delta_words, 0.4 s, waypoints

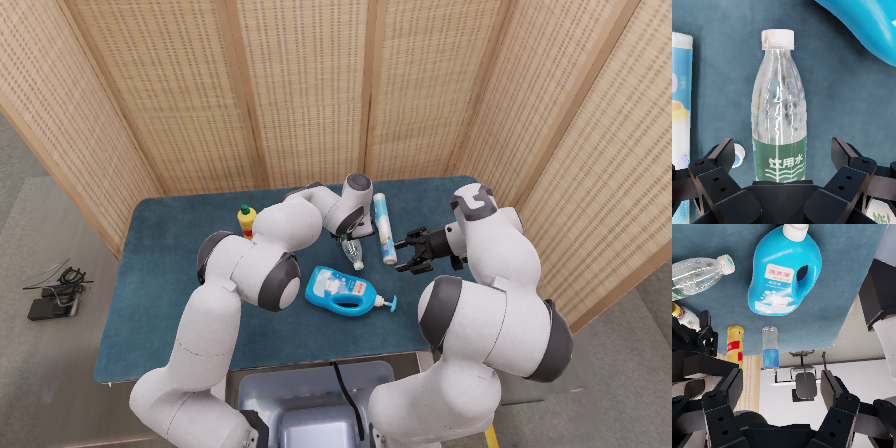R 186 990 579, -83 55 0, -5 -8 -100, 68. L 57 1161 762, -3 99 11, -96 0 -28, 85. Camera 1252, 0 82 57, 100 -1 0

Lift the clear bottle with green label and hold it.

R open 1 L right 1 down 66 away 10 tipaway 0 open 1
